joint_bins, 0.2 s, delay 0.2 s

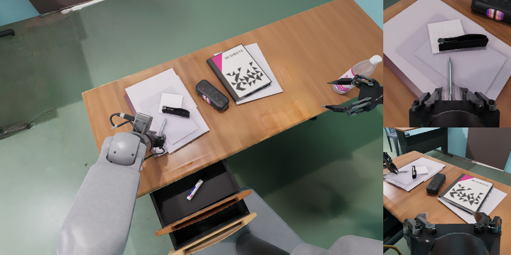R joints -131 52 110 122 50 -34 -53, 299 -448 460, 76 31 -58, 38 -93 0, 88. L joints 133 73 -71 -76 -103 24 18, 609 -5 285, 22 -41 -88, -88 -48 0, 32. Camera 358 78 1024, 24 -24 -94, -68 -73 1

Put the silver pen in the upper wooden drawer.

128 128 128 128 128 128 128 255 127 128 128 129 128 128 129 93
